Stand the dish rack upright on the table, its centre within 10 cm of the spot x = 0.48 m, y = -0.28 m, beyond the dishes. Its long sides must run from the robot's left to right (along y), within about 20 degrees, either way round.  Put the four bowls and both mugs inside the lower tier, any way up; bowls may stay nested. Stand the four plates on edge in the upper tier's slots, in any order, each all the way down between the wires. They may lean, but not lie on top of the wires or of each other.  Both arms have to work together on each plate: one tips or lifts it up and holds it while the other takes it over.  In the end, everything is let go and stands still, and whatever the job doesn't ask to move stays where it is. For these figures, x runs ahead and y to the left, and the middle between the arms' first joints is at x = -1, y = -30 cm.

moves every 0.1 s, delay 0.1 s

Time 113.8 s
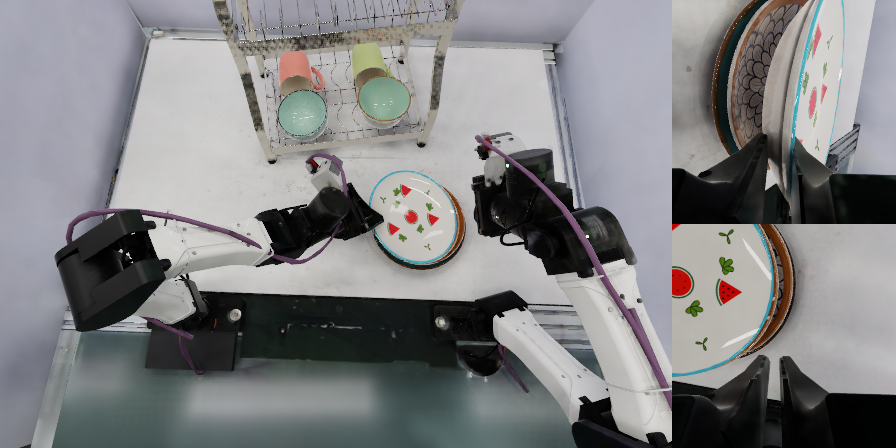C572 R568663309494585553598495519010 L524685316567554552561421503017

R512517502475509507500 L512501504506497489490
R513514501475510508500 L508493504506497491490
R513514501475510508500 L508489505506496491490
R507510496481506506500 L506492504505496493490
R505510494482506506500 L504497502504497495490
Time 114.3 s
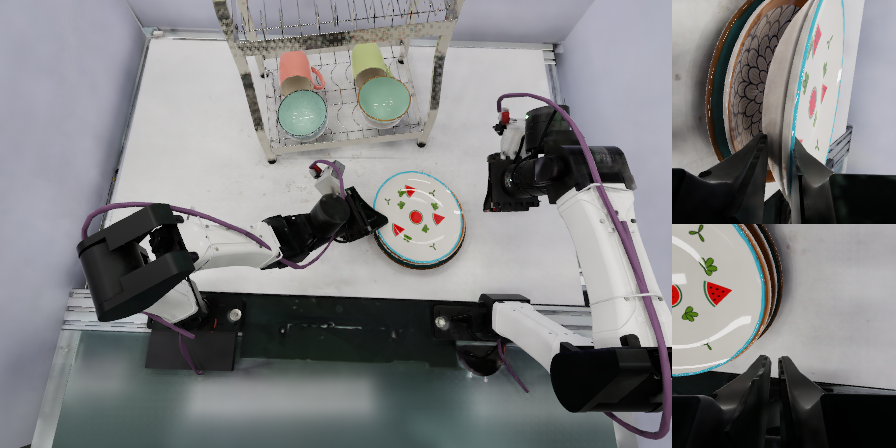C572 R575668315493596528600507502009 L526687316570548553556417501017

R504508492483505505500 L503500502503497496490
R506507494483507505500 L503500501503497496490
R505507493486505504500 L503500501503497496490
R502507491487504504492 L502500502503497496490
R501504490488504504492 L502500502503497496490
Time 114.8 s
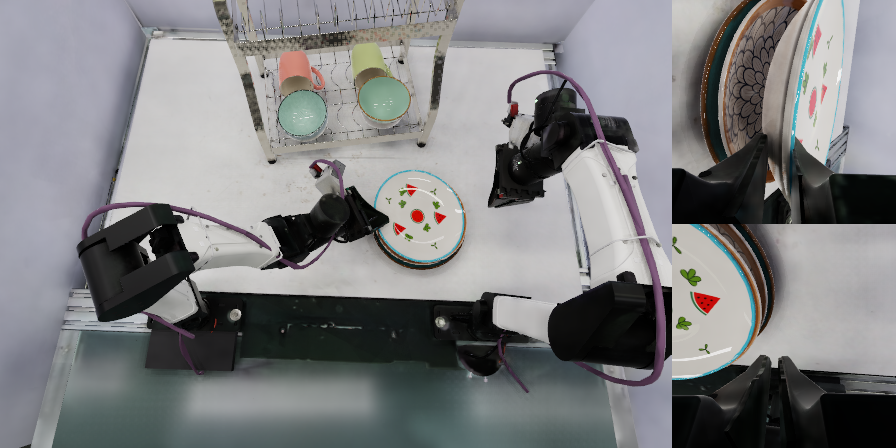C572 R578670317490598516599511493006 L527687316570547553555417501017

R502504492487504504500 L502500502503497496490
R503506492486505504500 L502500502503497496490
R503506491485505504500 L502500502503496496490
R501505489487505503500 L503499502503497496490
R499502488489503503500 L504498502503497496490
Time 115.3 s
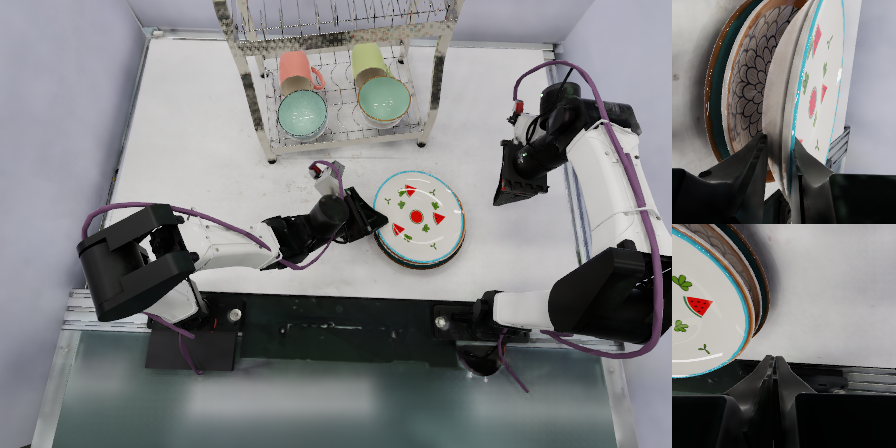C572 R581672319488599508598513487000 L526687316570548554556417502017

R496501486492502502500 L504497503503498496490
R496499486493502502500 L504497503503498496490
R496500487493502502500 L504497503503498496490
R496500487493502502500 L504497503503498496490
R496500487493501502500 L504497503503498496490
R496500488493501502500 L505496503503498495490
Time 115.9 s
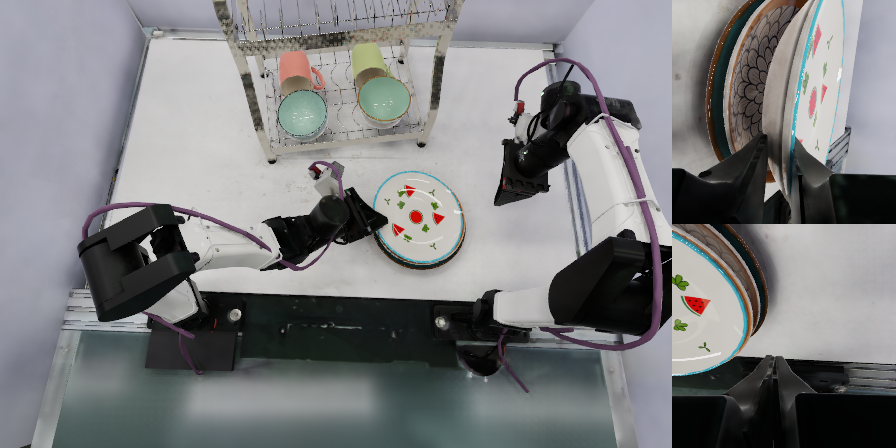C572 R581672319487599505598514485000 L526688316569548554556417502017

R496500488493501502500 L505493503504498495490
R496501488493501502500 L506488503504499494490
R496501487493501502500 L508483504504499492490
R496501487493501502500 L508482505505499492490
R496501487493501502500 L508481505505500492490
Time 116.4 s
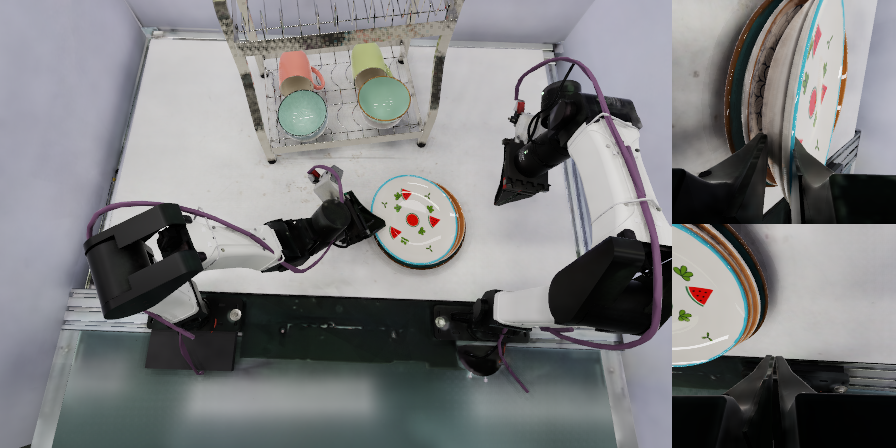C572 R581672319487599505598514485000 L525691315567551554559419503017

R496501487493501502500 L508482505505500492490
R496501487493501502500 L509481504505500492490
R496501487493501502500 L508482504505500492490
R496501488494501502500 L508481505505500492490
R497501491496501502500 L508482505505500492490
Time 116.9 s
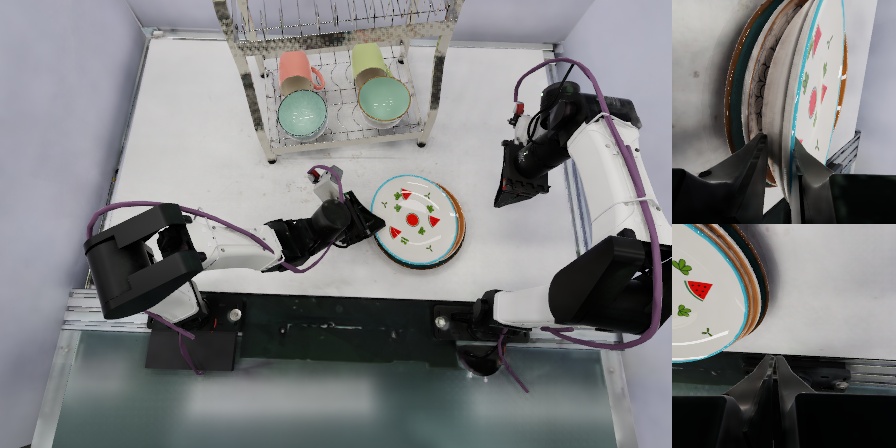C572 R581672318486599503598514484000 L525691315567551555559419503017

R498501495 L509481505505500492490
R499501497 L508481505505500492490
R499501497 L508481505505500492490
R499501497 L508482505505500492490
R499501497 L509481505505500492490
R500502497 L508481505505500492490
R500502497 L508481505505500492490
R500502498 L509481504505500492490
R500502498 L509486505505500492490
R500502498 L509490505505500492490
R500502498 L510494505505500492490
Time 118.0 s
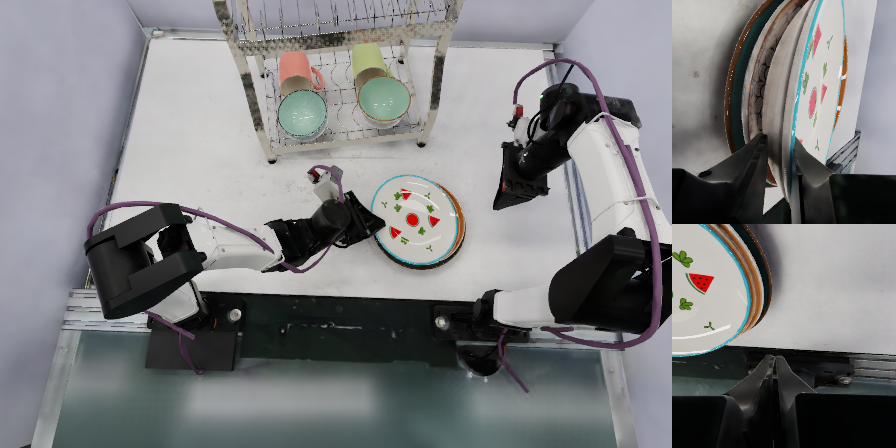C572 R580672317485599501598515484000 L525691316567550555558419503017

R499502497 L509498505504500492490
R499501498 L508500504504500493490
R499501498 L507501503504500495490
R500501498 L506501502503500496490
R500501498 L504503502503501497490
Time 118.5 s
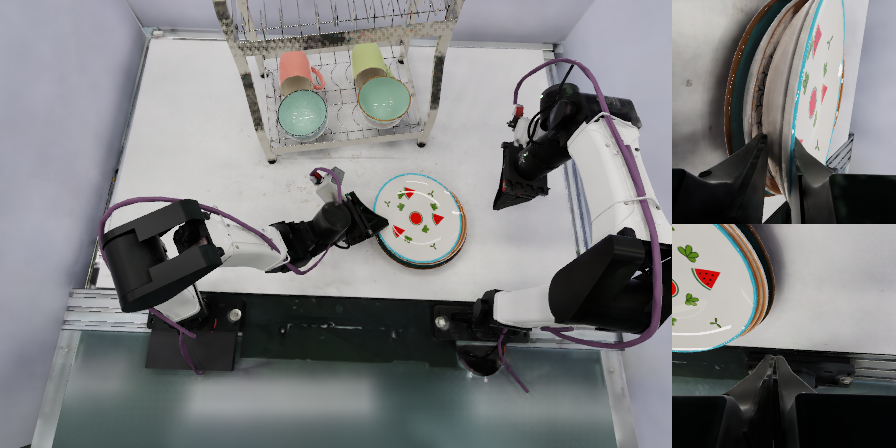C572 R580672317485599501597515483000 L527693316569546556554416503017

R499502498 L503505501503501498490
R500502498 L503507501503501498490
R500502498 L502506501
R499501498 L501505500
R499501498 L500504500
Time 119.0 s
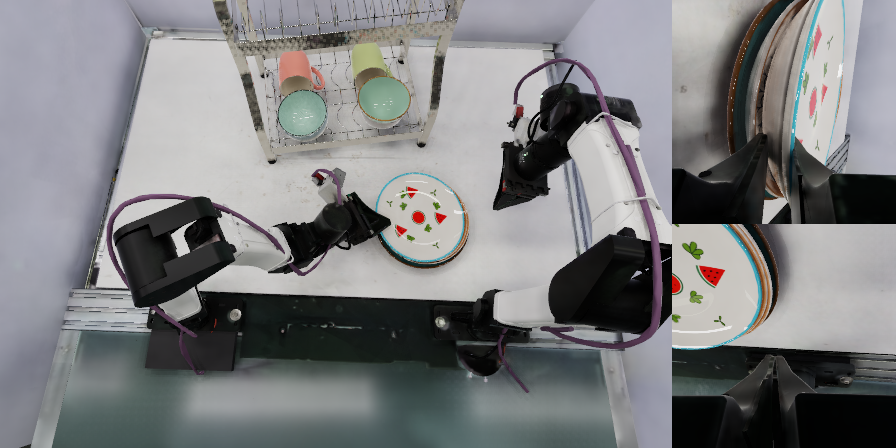C572 R580672317485599501597515483000 L529694317570544556552415502017

R499502498 L499504499
R499501498 L499504499
R500502498 L499504499
R499502498 L499504499
R499502498 L499504499
R499502498 L499504499
R499502498 L499504499
R499502498 L499504499
R500501498 L499503499
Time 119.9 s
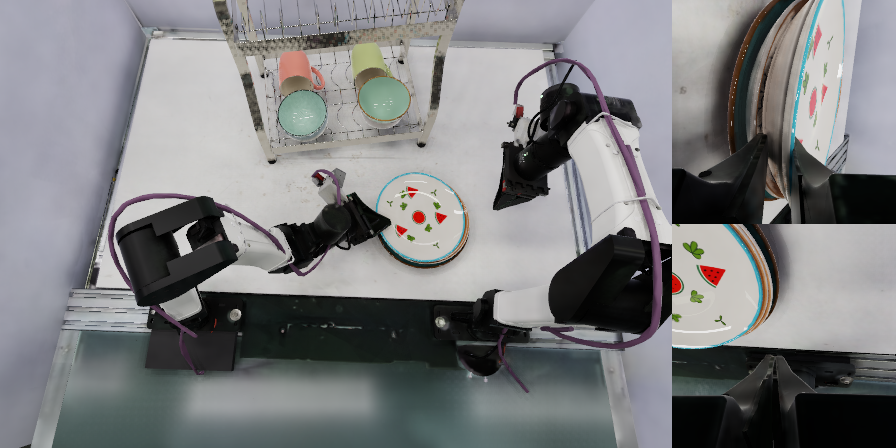C572 R580672317485599501597515483000 L529694317570543556551414502017

R500501498 L499503499
R500501498 L499503499
R500501498 L499503499
R500501498 L499503499
R500501498 L499503499
R500501498 L499503499
R500501498 L499502499
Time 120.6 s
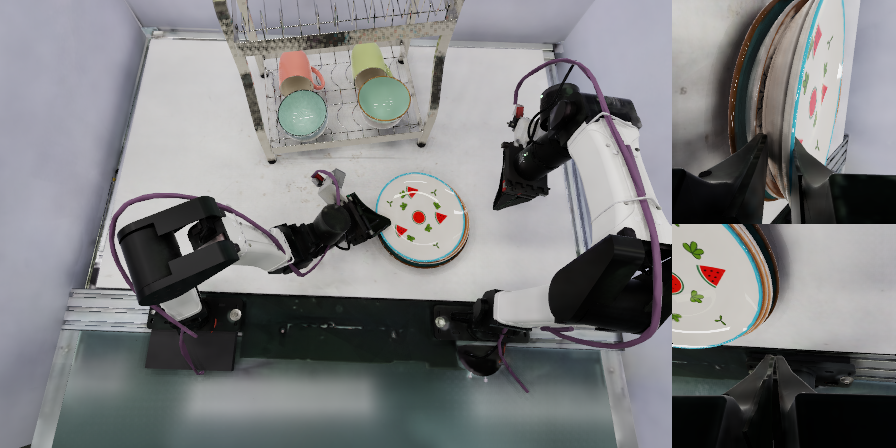C572 R580672317485599501597515483000 L529694317571543557551414501017

R500501498 L499502499
L499502499
L499503499
L499503499
L499503499
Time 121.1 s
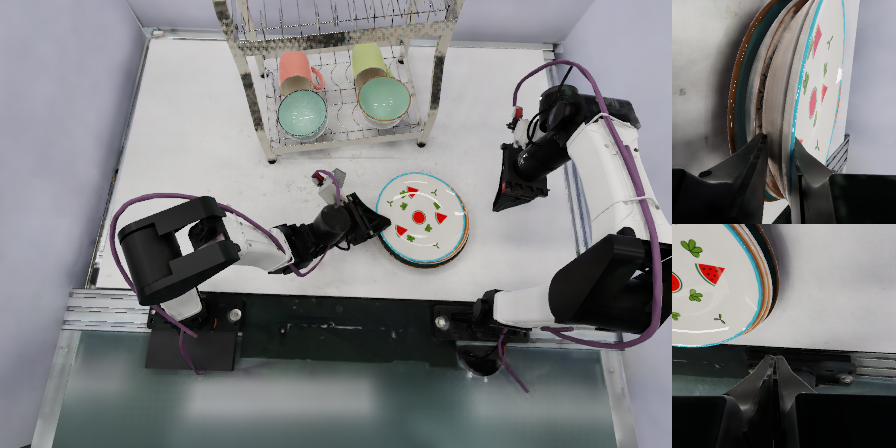C572 R580672316485599500597515483000 L529694317571542557551414500017

L499503499
L499503499
L499503499
L499503499500500501514
L499504499500500501509
L499504500499500501515
L496510499498500504505
L492508495498500504505
L488509492498500505500
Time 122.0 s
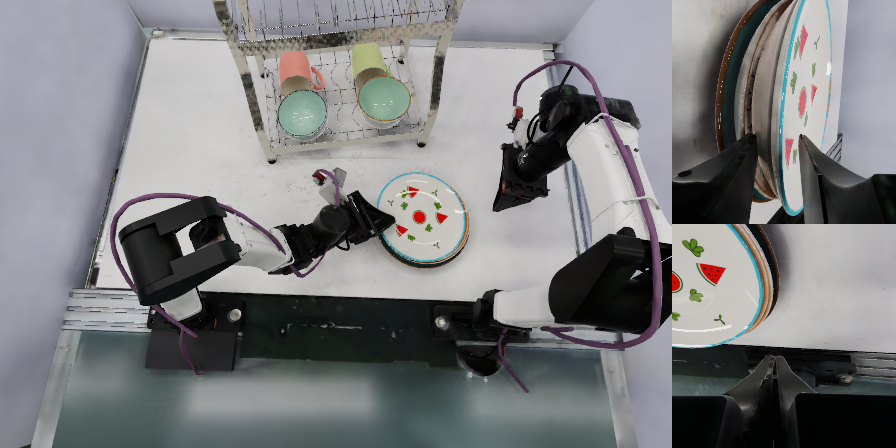C572 R580672316485599500597515483000 L530692317572539557548412499033

L484508489497500505500
L481507486497499506500
L478506485497499507500
L478506486497499507500
R494511501500498500500 L478505488496499507500
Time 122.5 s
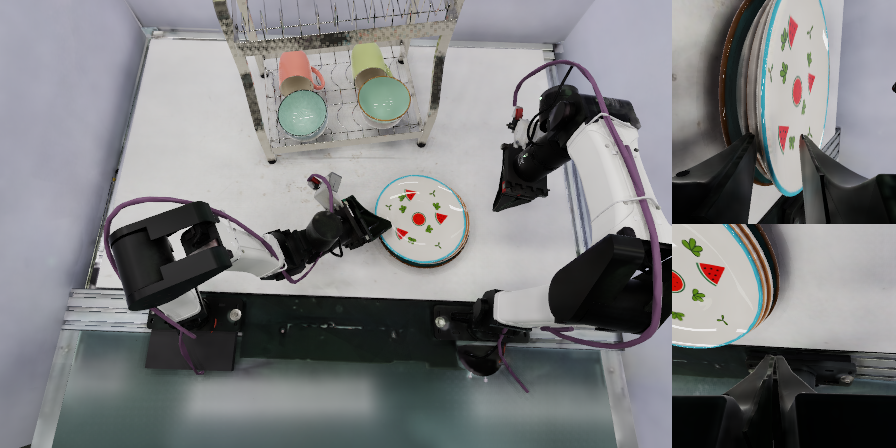C572 R580672316485599500597515483000 L527691314574537557547412497034

R489522502500495500500 L478505489496498507500
R486531504500493499500 L476503489495498511509
R485532509503492499500 L473505488493497514509
R489524512504494499500 L475513491492497516507
R492523513504496499500 L474516492491497519509
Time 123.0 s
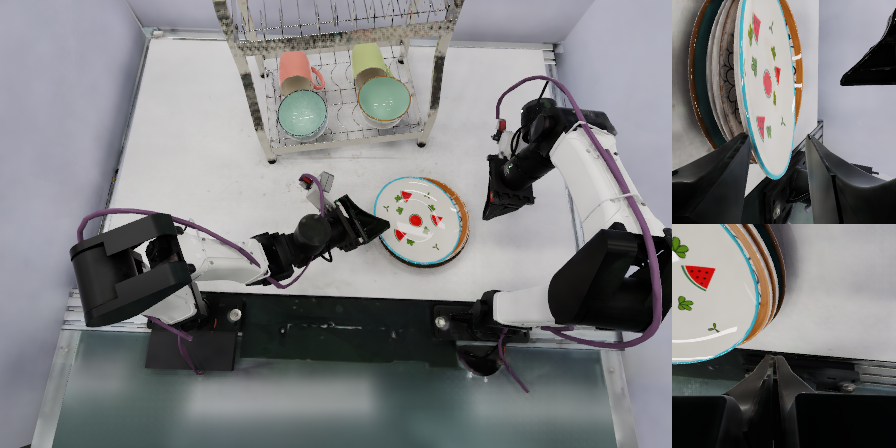C572 R577680314484599496598515488000 L524680311576531557542409494043

R494521512503497499500 L475523493490497521509
R493521510503496499500 L476522493490497522506
R494517509502497499500 L477524494491497520500
R496511509502498499500 L475534492490497523508
R497506509 L473544492489497525508
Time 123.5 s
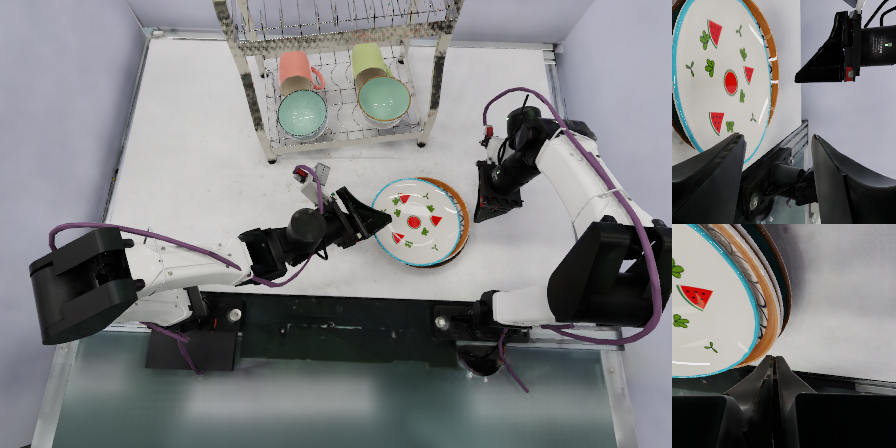C572 R575686315485599497598515491000 L523670310576530558541409495052

R498505507 L473543492489497525506
R498505506 L473537492489497523500
R498505505 L473534493490497522500
R498505505 L473534492490497522500
R498504505 L474537493490497522500
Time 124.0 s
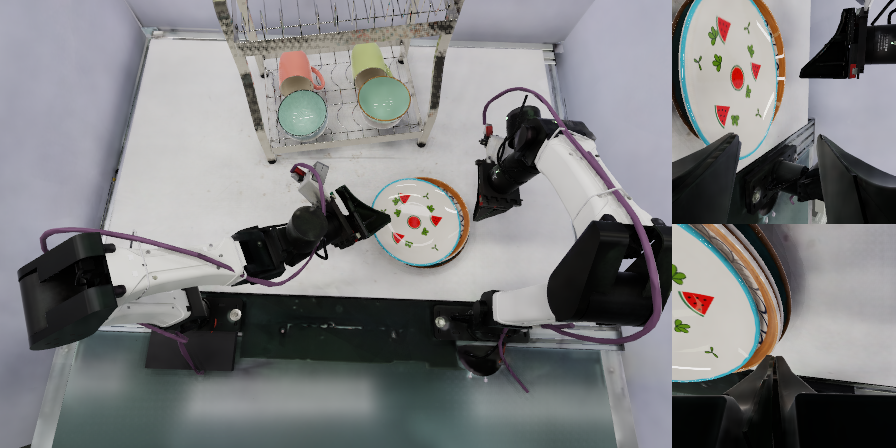C572 R575686316485599498598515491000 L522669310574535558545411497059

R498504505 L475540493490498521500
R498504505 L476542494491498521500
R498504505 L476543494491498520500
R498504505 L477541494492498520500
R498504504 L477540494492498519500
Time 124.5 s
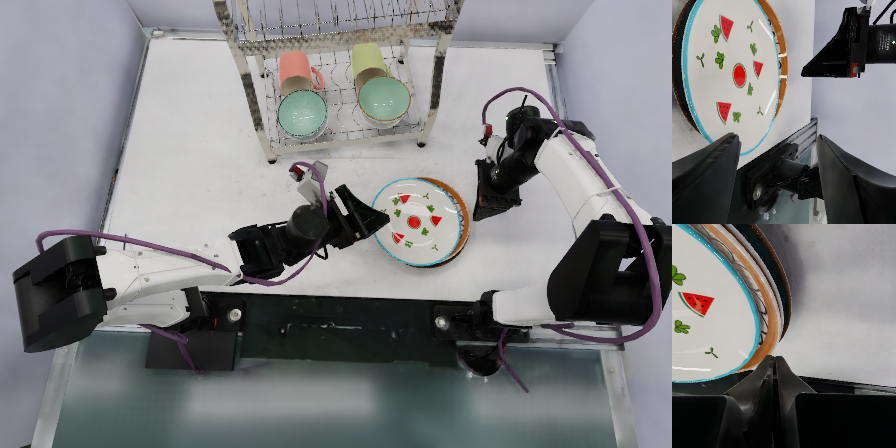C572 R575687316485599498598515492000 L521669309573538557547412498059

R499502504 L477540494492498519500
R500500503 L477540495492498519500
L477540495492498519500
L477540494492498519500
L477540494492498519500
L477540495492498519500
L477540495492498519500
L477540495492498519500
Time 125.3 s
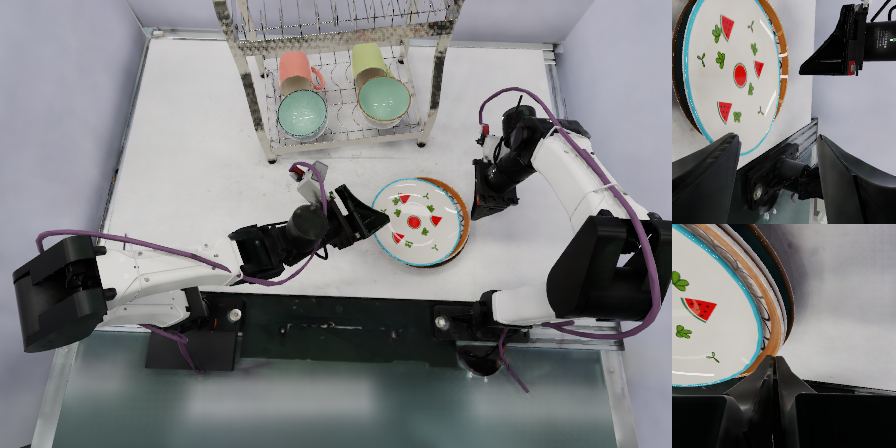C572 R575687317485599498599515492000 L521669309573538557548412498059

L477539494492498519500
L477539494492498519500
L478538494492498518500
L479536495492498517500
L479535495493498517500
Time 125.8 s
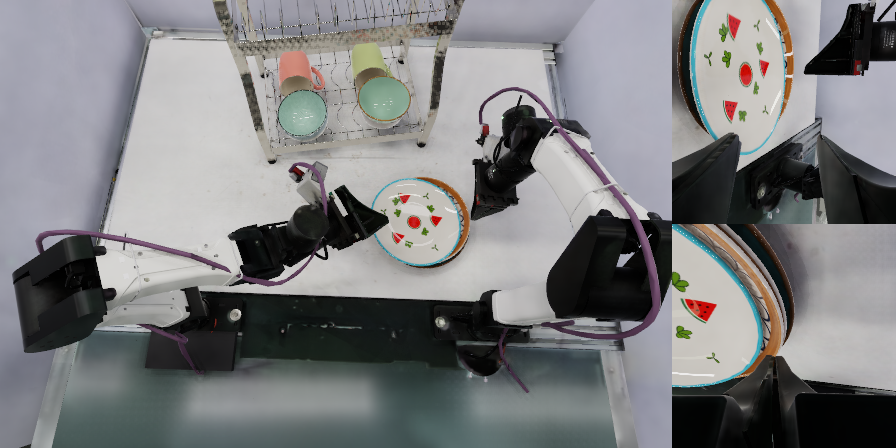C572 R575687317485599498599515492000 L521670309572540557549413499059

L479535495493498517500
L480535495493498517500
L480535495493498517500
L480535495493498517500
L480535495493498517500
L480535494493498517500
L480534494493499516500
L481533494493499515500
L482532494493499515500
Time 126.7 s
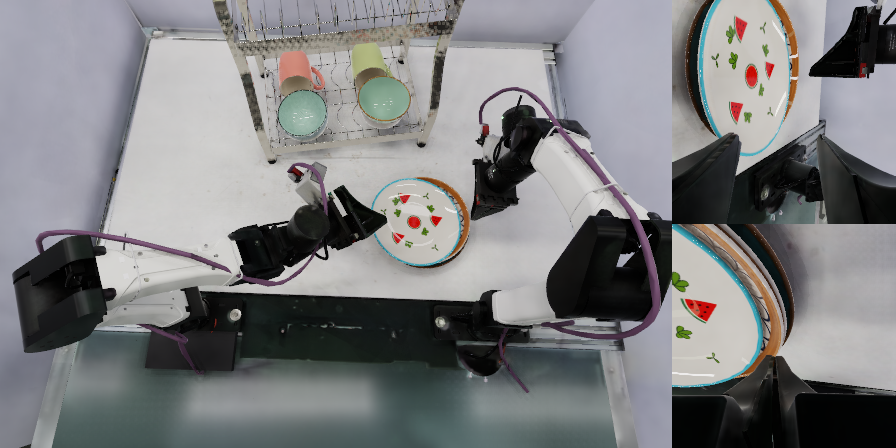C572 R575687317485599498599515492000 L520671309570541558551414499059

L482532493493499515500
R495504500500497500500 L482532493493499515500
R490508500500495500500 L482531494493499515500
R490508499500495501500 L482531494493499515500
R491511497500495501500 L482531494493499514500
R493513495499496501500 L483530494493499514500
R492515493498496501500 L483530494493499514500
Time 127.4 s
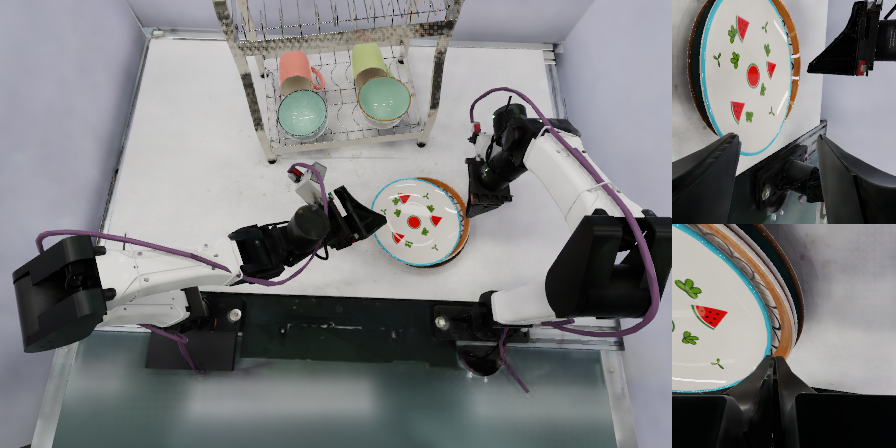C572 R572688318486599500599514498000 L520671309570541558551414500059

R494513492497497500500 L483530494493499514500
R496513493497498500500 L483530494493499514500
R497514493497498500500 L482530494493499514500
R498516492497499500500 L483530494494499514500
R498517491497499500500 L484527494494500513500
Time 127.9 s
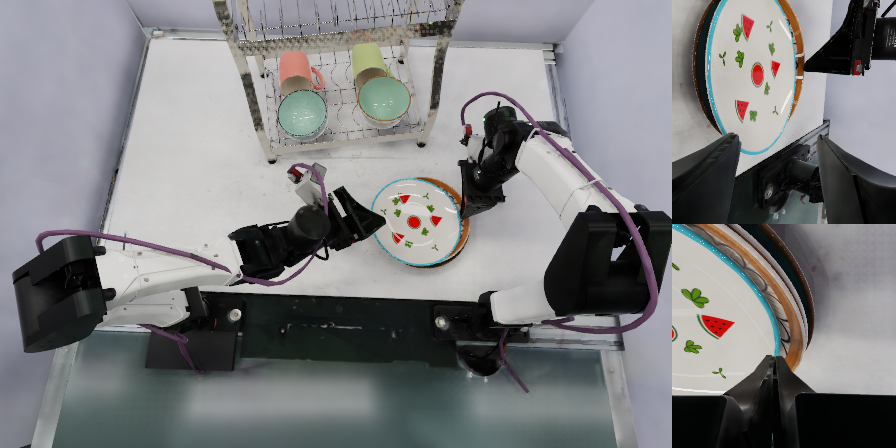C572 R570691318486599500599514501000 L519672309569543558553415500059

R499513491 L486525494495500512500
R499510492 L486524495495500512500
R500507493 L487523494495500511500
R500507492 L487523495495500511500
R500507491497500500500 L487523495495500511500
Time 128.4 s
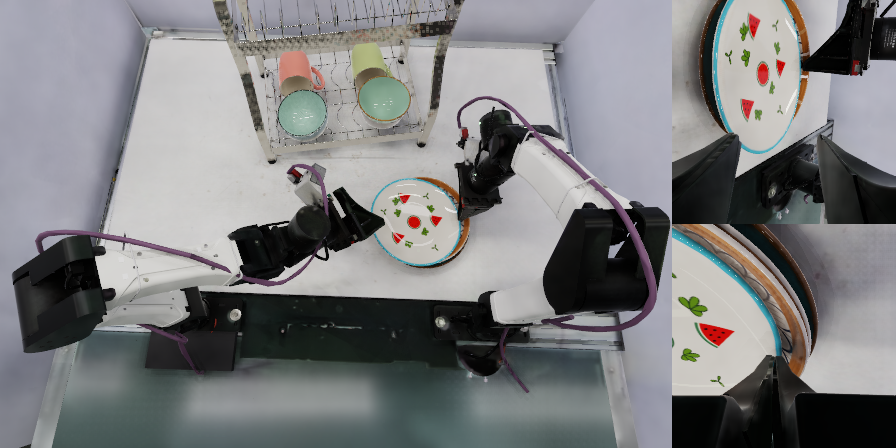C572 R569693318486599500599514502000 L519673309569544557554416501059

R500507491497500500500 L487523495495500511500
R500507491497500500500 L487523494495500511500
R500507491497500500500 L487523494495500511500
R501507490497500500500 L487523494495500511500
R501506490496500500500 L487523494495500511500
R501506490496500500500 L487523494495500511500
R500506491497500500500 L488522495495500510500
R501506491497500500500 L489520495496500509500
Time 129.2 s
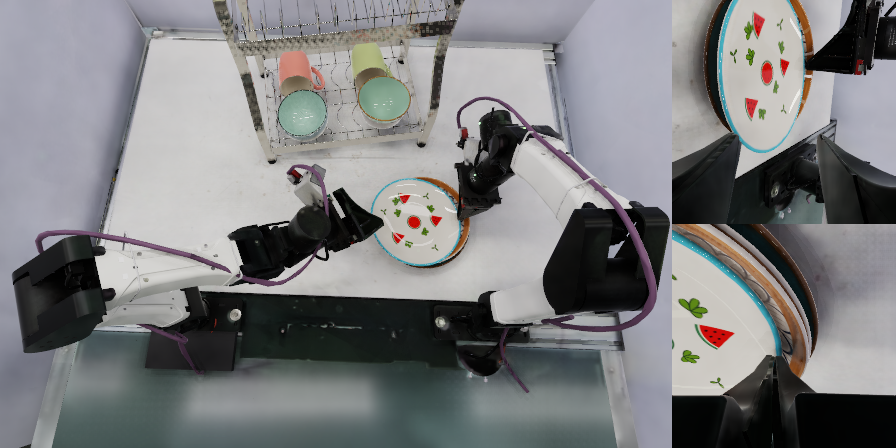C572 R569693319486599500599514502000 L518674309568546557555416501059

R501506491497500500500 L489519495496500509500
R501506490496500500500 L489519495496500509500
R500506490496500500500 L489519496496500509500
R501506491497500500500 L489519496496500509500
R501506491497500500500 L489519495496500509500
R501506491497500500500 L489519495496500509500
R501506490497500500500 L489519495496500509500
R501506491497500500500 L489519495496500509500
R500505492497500500500 L489519495496500509500
R500503494 L490518496496500508500
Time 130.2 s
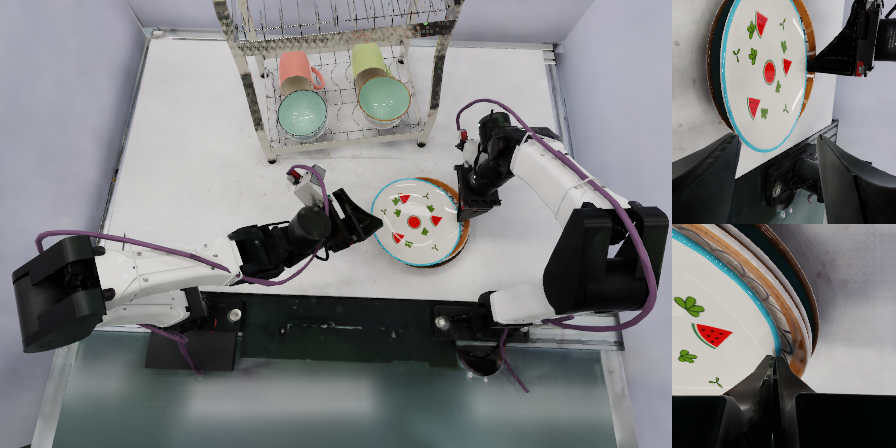C572 R569694318486599499599514502000 L518674309568547557556417502059

R500503494 L490516496497500508500
R500503494 L491516496497500507500
R500503494 L491516496497500507500
R499504494 L491516496497500507500
R498504495498499500500 L491516496497500507500
R498505496 L491516496497500507500
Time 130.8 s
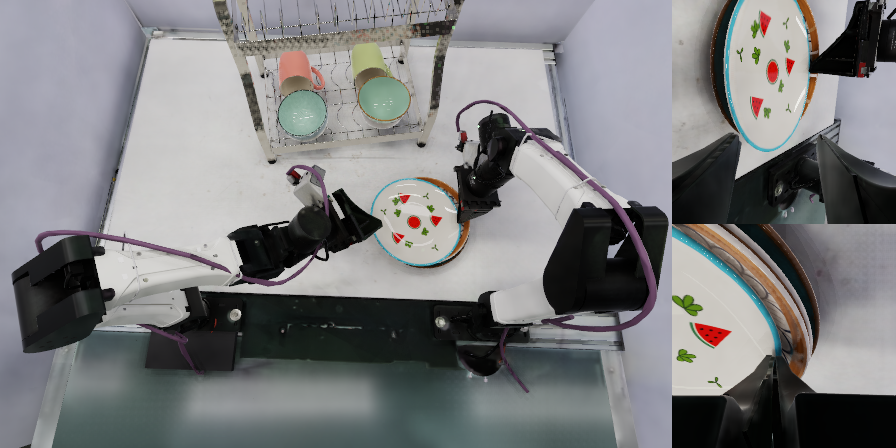C572 R569695317486599498599514502000 L518675309567547557556417502059

R499507498 L491516496497500507500
R499509498 L491516497497500507500
R500510498 L491515497497500507500
R497509499499499501500 L493513497497500506500
R495509498499497501500 L494510497498500505500
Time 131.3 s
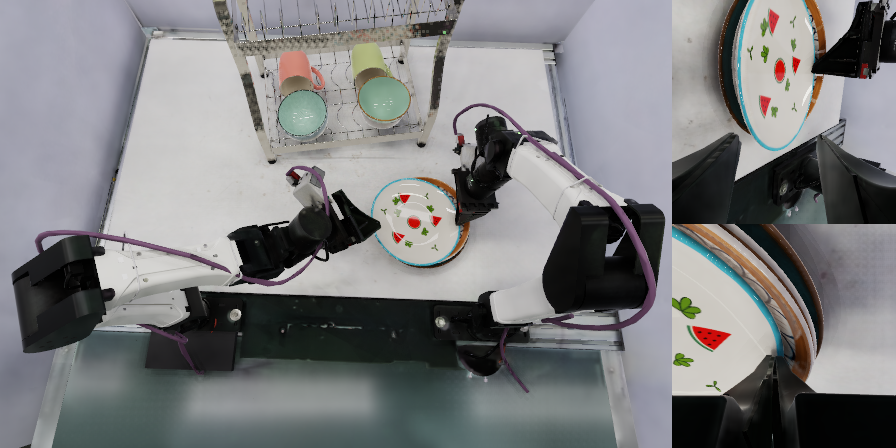C572 R569696316486599498599514503000 L517676308566550556558419503059

R492509497499496500500 L495508497498500504500
R491509496499495500500 L496507498499500503500
R492507496499496500500 L496507499499500503500
R493507496499496501500 L496506499499500503500
R493507496499497501500 L496506499499500503500
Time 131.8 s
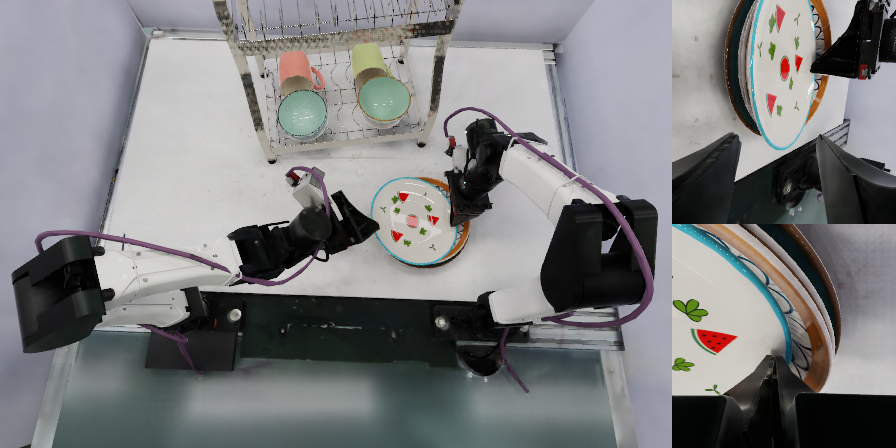C572 R566698316486599497599514508000 L516677308565551556559420503059

R494507496499497501500 L497506498499500503500
R496506496 L497506498499500503500
R498505497 L497506499499500503500
R499504497 L496506499499500503500
R499504497 L496506499499500503500
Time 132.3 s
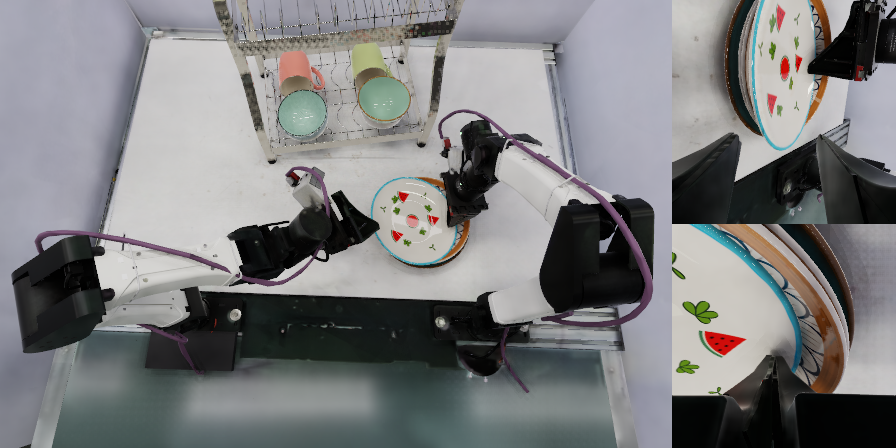C572 R565699316486599497598514510000 L516677308565551556559420503059

R499504497 L496506499499500503500
R499504497 L496506499499500503500
R499504497 L496506499499500503500
R499504497 L497506498499500503500
R500504497 L497506498499500503500
R500503497 L497506499
R501502498 L497505500
R501502498 L497505500
R501502497 L497505499
R501502498 L497505499
R501502498 L497505499
R501502497 L497505500
R501502498 L497505500
R501502498 L497504500
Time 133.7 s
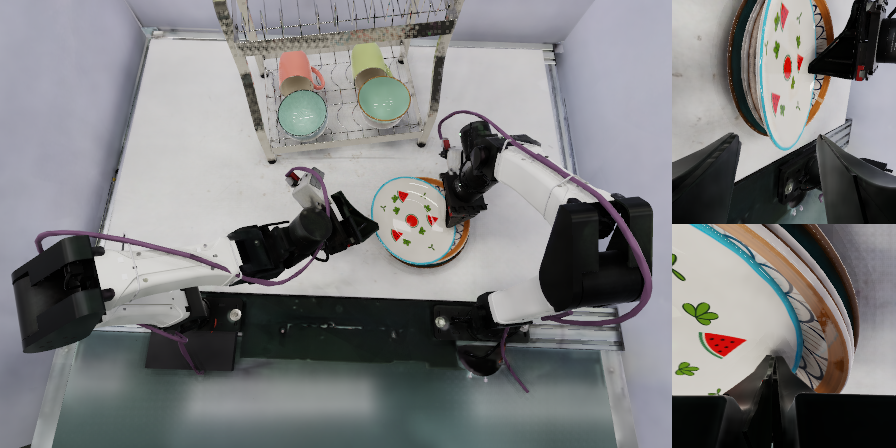C572 R564699316485599497598515510000 L516678308565552556560420504059

R502502498 L498504499
R501502497 L498504499
R501502498 L498503499
R501502498 L498503500
R502502498 L498503500
R502502498 L498503500
R502502497 L498503500
R501502498 L498503500
R501502498 L498503500
R501502498 L499502500
R502502498 L499502500
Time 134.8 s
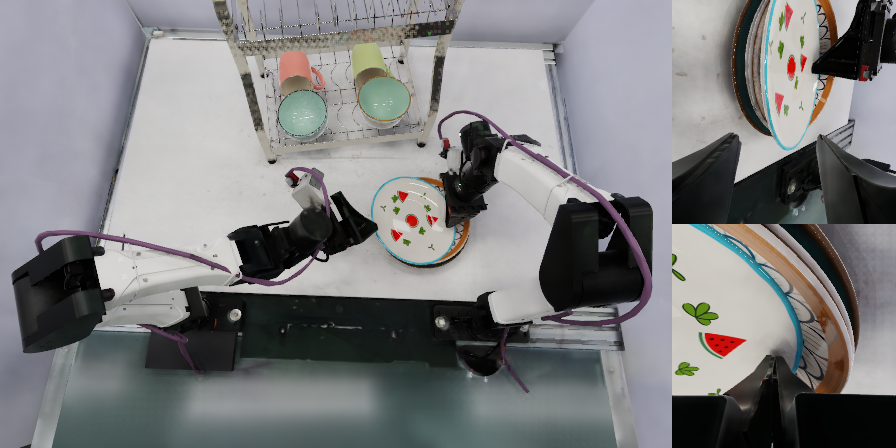C572 R564699316485599497598515510000 L516678308564553556561421504059

R502502498
R501502498
R502501498 L507505500
R502501498 L515508501
R502501498 L521512505
R502501498 L526514508
R502501498 L525512513500500498491
R502501498 L524509516501500496491
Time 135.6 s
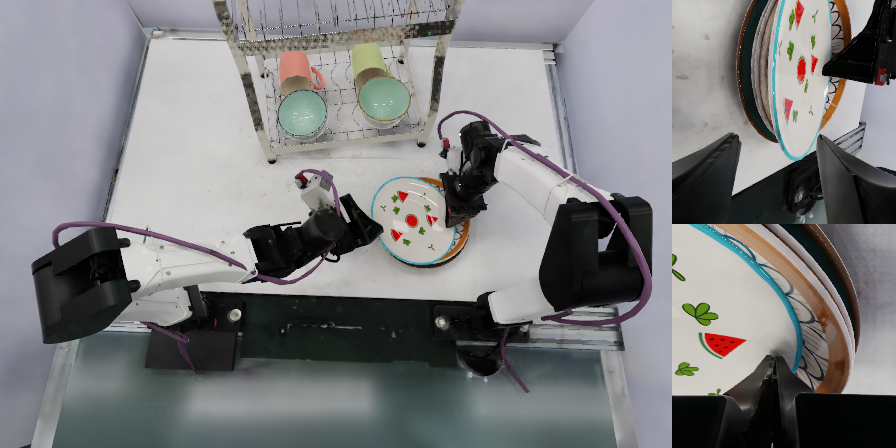C572 R564699316485599497598516510000 L519683308562556555564424505059

R502501498 L522508517501500496482
R501501498 L520509516501500495488
R501501498 L518510517501500496480
R502501498 L516512518501501496488
R502501498 L513507513501501496483
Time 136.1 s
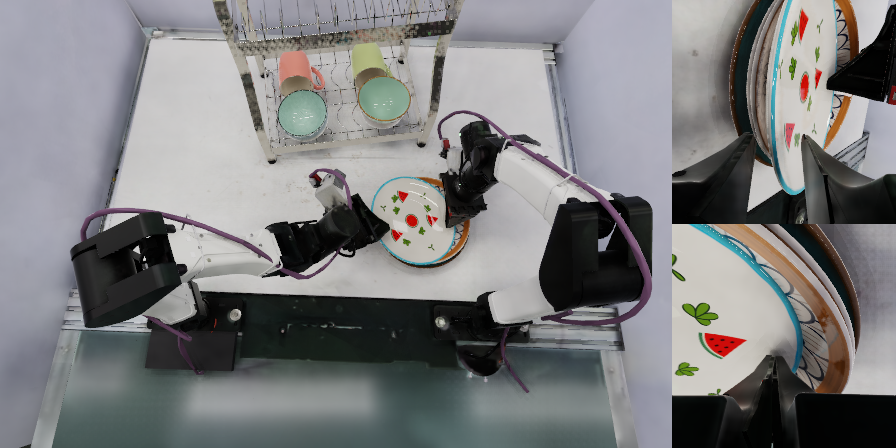C572 R564699316485599497598516510000 L525689312562555556564423505033

R502501498 L510502509501502496491
R501501498 L507498505501502497486
R501501498 L506498504501502497491
R501501498 L504499504501502498482
R502501498 L504500504501502498487
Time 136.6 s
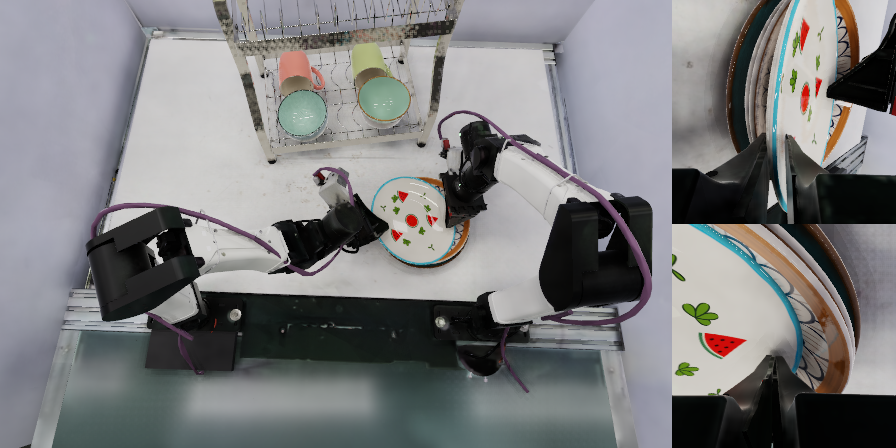C572 R564699316485599497598516510000 L527691314562554556563422505010

R502501498 L504500504501502498493
L505500502501502498495
L505500502501502499495
L505500502501502499495
R506486499503498499500 L505500502501502499495
R511472499507496498500 L505500502501502499495
R515458499511494498500 L505500502501502499495
